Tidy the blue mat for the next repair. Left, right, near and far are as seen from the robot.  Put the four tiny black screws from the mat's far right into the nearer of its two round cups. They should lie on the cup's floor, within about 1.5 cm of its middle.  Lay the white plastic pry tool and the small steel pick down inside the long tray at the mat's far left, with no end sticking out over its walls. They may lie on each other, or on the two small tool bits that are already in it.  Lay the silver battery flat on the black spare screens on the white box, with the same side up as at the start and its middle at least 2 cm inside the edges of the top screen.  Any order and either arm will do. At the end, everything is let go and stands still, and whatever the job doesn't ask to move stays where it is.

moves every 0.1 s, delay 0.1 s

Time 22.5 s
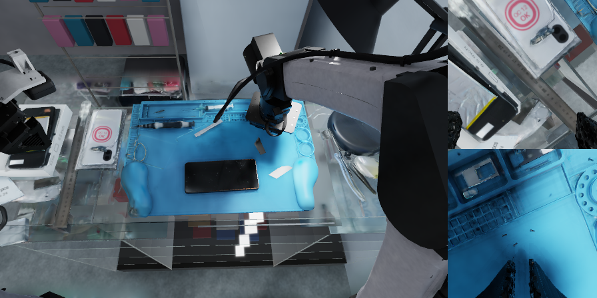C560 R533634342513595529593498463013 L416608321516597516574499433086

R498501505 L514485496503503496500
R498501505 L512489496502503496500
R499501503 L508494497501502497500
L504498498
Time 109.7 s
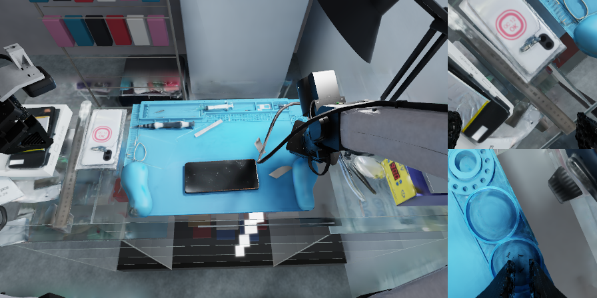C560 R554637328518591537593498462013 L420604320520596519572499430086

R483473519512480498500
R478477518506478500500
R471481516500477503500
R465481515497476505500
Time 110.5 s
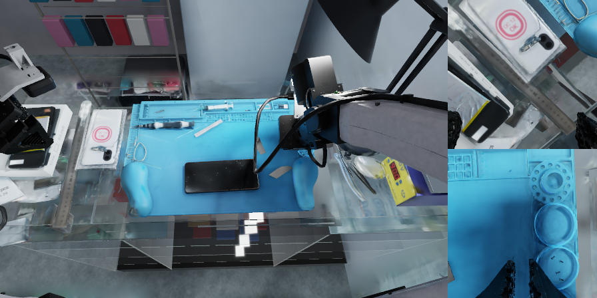C560 R544631332504592539600495501013 L420604320520596519572499430086

R465496500490482503500
R468496499491484503500
R472497498491486502500
R472496500492487502500
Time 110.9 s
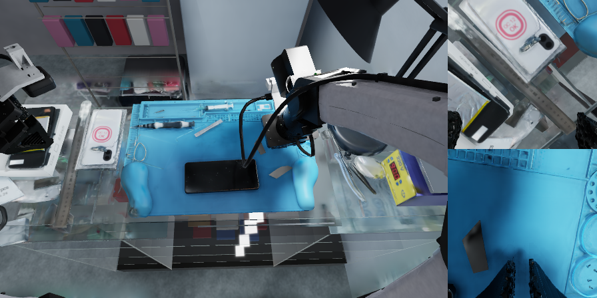C560 R536632332499596529598495519013 L420604320520596519572499430086

R475495501494489503500
R480497500496492503500
R484500500496494503500
R484503501497495503500
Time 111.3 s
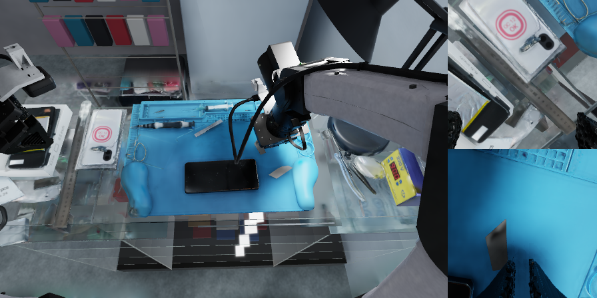C560 R531633331498597523596495529013 L420604320520596519572499430086

R484503503498496504500
R483502505498496504500
R483501506499497504500
R484498507500497505500
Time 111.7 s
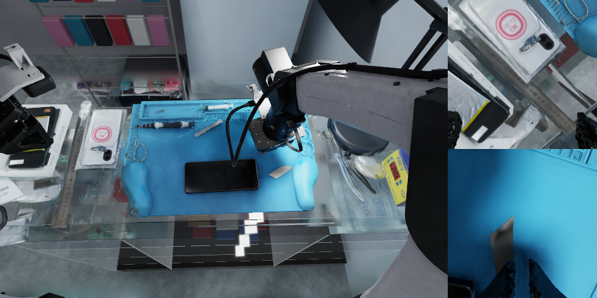C560 R530636330499598519595495531013 L420604320520596519572499430086

R486496505500498505500
R487494506501498505500
R488494506501498505500
R488494506501498505500
R488494506501499505500
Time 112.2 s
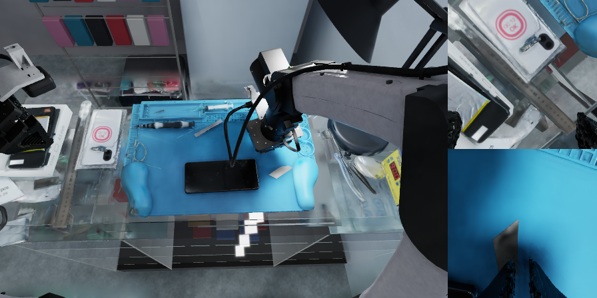C560 R529636330498598518594496533013 L420604320520596519572499430086

R489495506501499504500
R492497503
R496500501
hold
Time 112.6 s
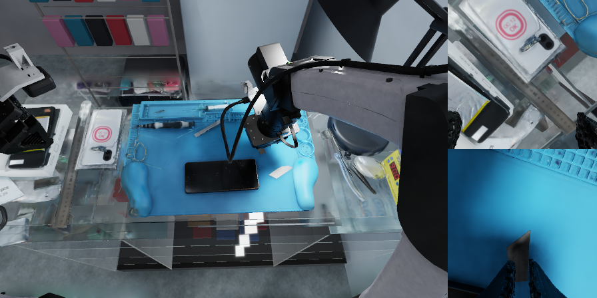C560 R526635332494598519594499534013 L420604320520596519572499430086

hold
hold
hold
hold
R501501499499500499518
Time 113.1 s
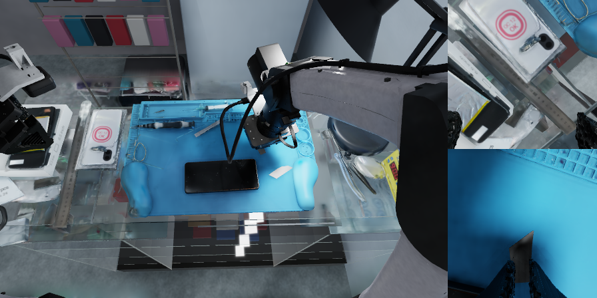C560 R526635332494598519594499534013 L420604320520596519572499430086

R501504498498500499518
R501506497498500499510
R501507496497500499500
R501507496
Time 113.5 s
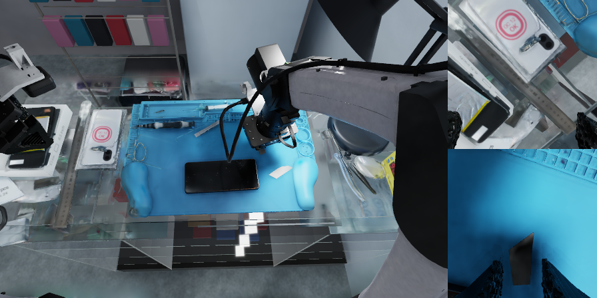C560 R526636332494598518594499534031 L420604320520596519572499430086

R501507497497500499500
R501506497
R500505498
R500505498
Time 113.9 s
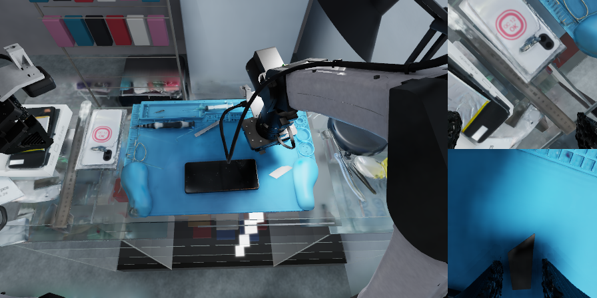C560 R526638331495599516594499534031 L420604320520596519572499430086

R500507498
R500506498
R500505499
R500504498
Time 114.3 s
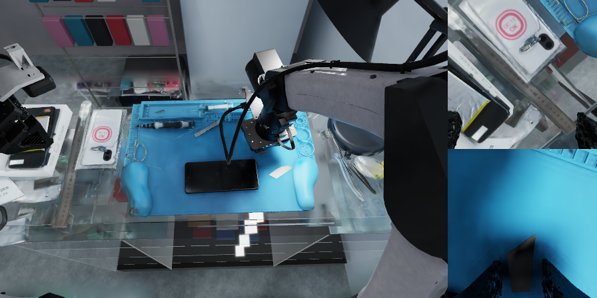C560 R526639331495599515594499534031 L420604320520596519572499430086

R500504498
R500503498
R500503498
R500503498
R500503498
R500503498
R500503498
R500503498
R501503498
R501503498
R500503498499500499481
R500503498499500499481
R502503498499500499489
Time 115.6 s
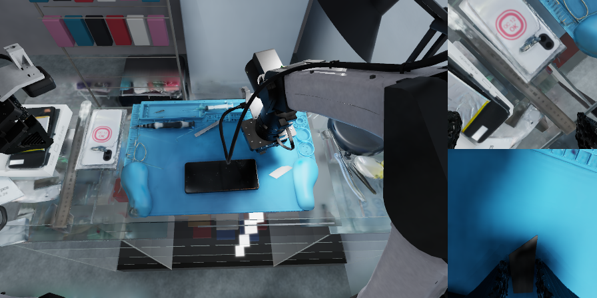C560 R526639331495599515594500534020 L420604320520596519572499430086

R502503498499500499495
R503503498499500499495
R502503498499500499495
R502503498499500499505
R502503498
R502503498
R502503498
R502503498
R503503498
R502503498
R502503498
R499495499499497499500
R495487501499495499500
R486476505499490499500
R478464511500487499500
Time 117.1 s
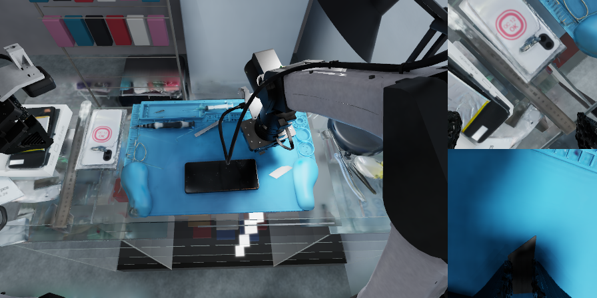C560 R525639331495599515593499536017 L420604320520596519572499430086

R472462515502481501500
R471467514502478501500
R470476511501475501500
R466480512500473501500
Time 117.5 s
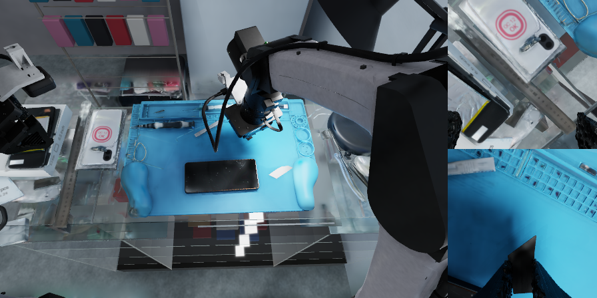C560 R516630337491598517586499551017 L420604320520596519572499430086

R463480514501472502500
R461478516502472502500
R462479514503472501500
R464481513503472500500
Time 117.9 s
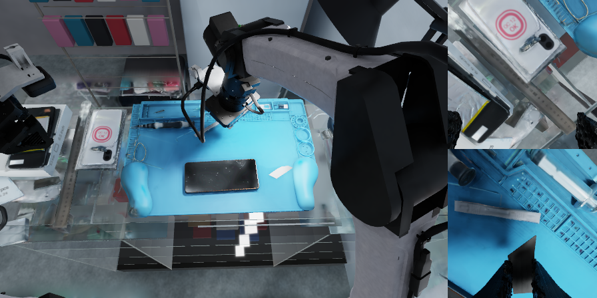C560 R504628343486598516570499571017 L420604320520596519572499430086

R468483511505473497500
R471485510507474495500
R474486510508474494500
R476487512509474493500
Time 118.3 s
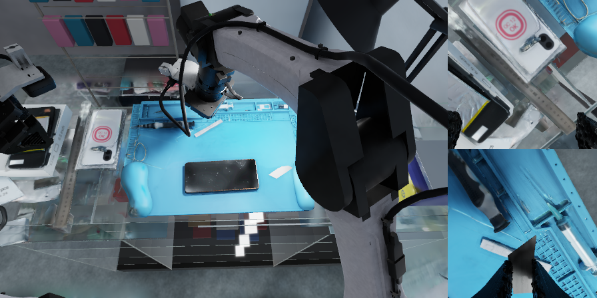C560 R491626347482597517549494587017 L420604320520596519572499430086

R477487516511475492500
R479488517512475491500
R482489516512476490500
R484490515512476490500
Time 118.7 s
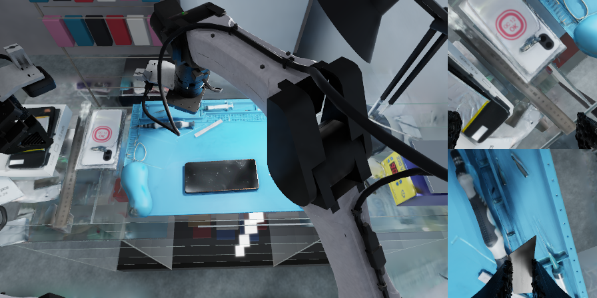C560 R481626351481596521526485595017 L420604320520596519572499430086

R485495514511480491500
R486499514510484492500
R488505514509490494500
R491507513508495495500
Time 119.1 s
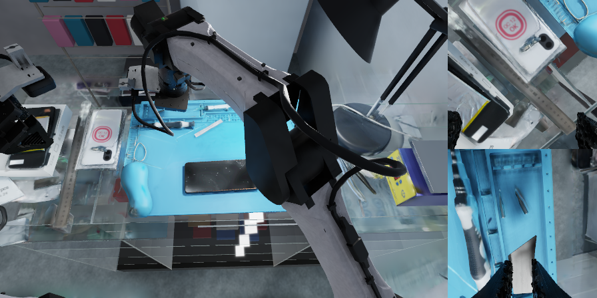C560 R474629354482595525506476597017 L420604320520596519572499430086

R494505512507498496500
R495498515508499498500
R496493516508500500500
R498491515508500501500
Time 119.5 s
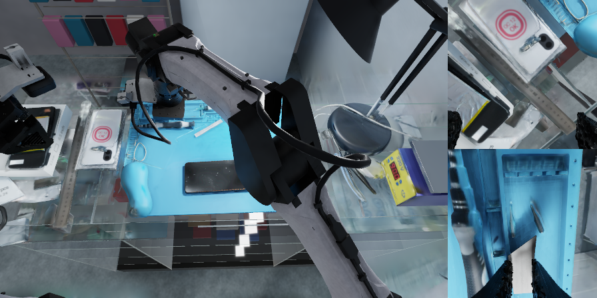C560 R472636353485596524501476597017 L420604320520596519572499430086

R499493514507500501500
R501494511506500500500
R502494510506500499500
R502496509505500499500
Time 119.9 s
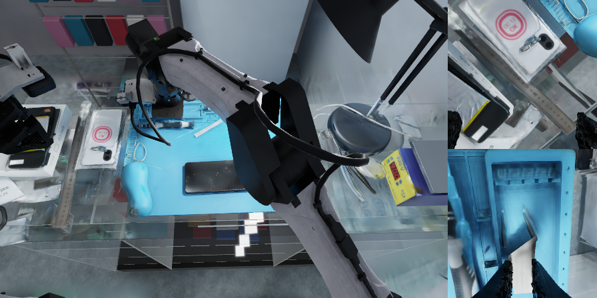C560 R471637355484595526502474596017 L420604320520596519572499430086

R503495508505500499500
R503495507504500499500
R503495506504500499500
R503495506503500498500
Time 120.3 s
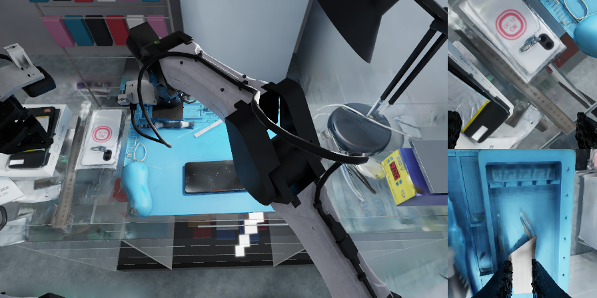C560 R471638355484595528502472596017 L420604320520596519572499430086

R504495505503500498500
R504495505503500498500
R504495505503500498500
R504495505503500498500
R504495505503500498500
R504495505503500498500
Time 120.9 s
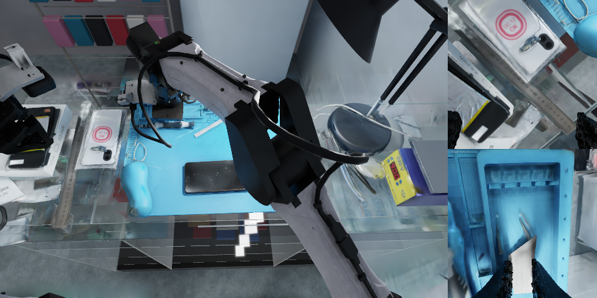C560 R470638356484595528502472596017 L420604320520596519572499430086

R504495504
R503495503
R502495502
R501496501
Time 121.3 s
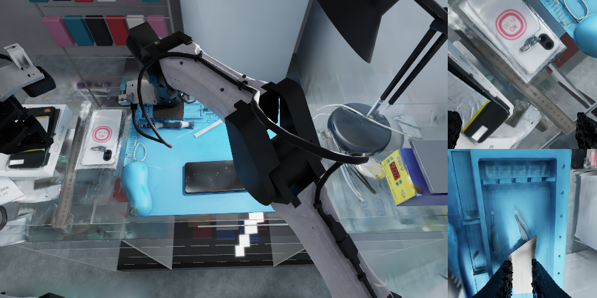C560 R471638356485594530501470595017 L420604320520596519572499430086

R501495501
R501495501
R501496501
R500496500500500501514 L500500500500500500460
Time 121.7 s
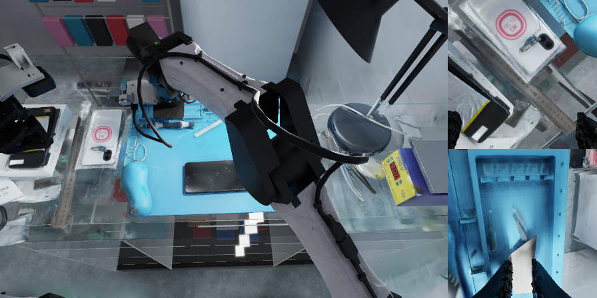C560 R471638357486594530501470595017 L420604320520596519572499430086

R500496500500500501507 L500500500500500500460
R500496499 L500500500500500500460
R500498497 L500500500500500500477
R499497497 L500500500500500500487
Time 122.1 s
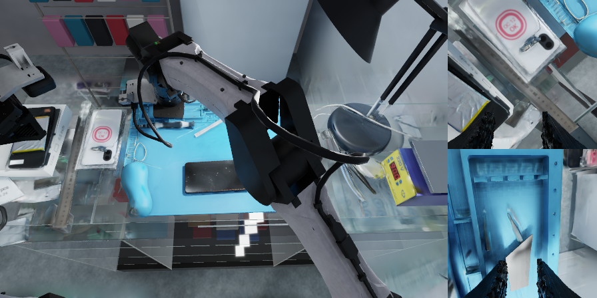C560 R471638357486594531501468595024 L420604320520596519572499430032

R499497497
R499497498
R499497498
R499497498
R500487497500500502500
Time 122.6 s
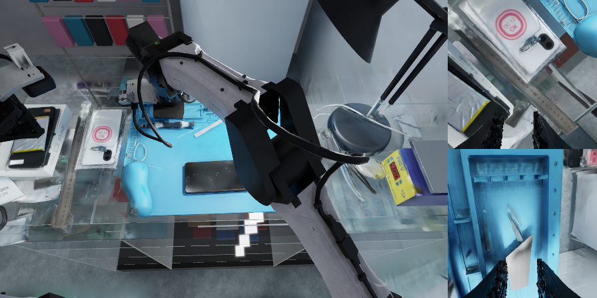C560 R471638357486594531501468595024 L420604320520596519572499430025

R500477497502500503500
R503463495504500504500
R504452495506500505500
R502457498506500505500
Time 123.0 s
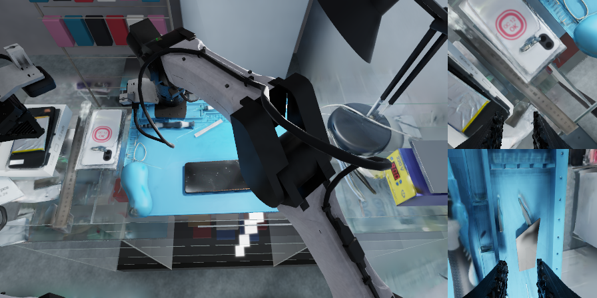C560 R474633354486594530501469595024 L420604320520596519572499430025

R506466494503504508500
R514478486499509509500
R522489478496513510500
R523487481497516513500
